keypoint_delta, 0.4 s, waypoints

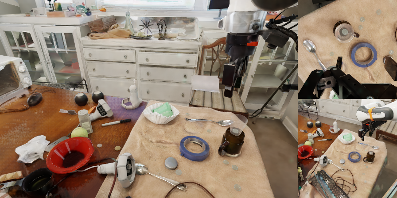R 252 250 460, 6 100 -7, -65 -1 -76, 71. Camera 511, 0 52 86, 100 0 0

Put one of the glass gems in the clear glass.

R502501506518497512497504495
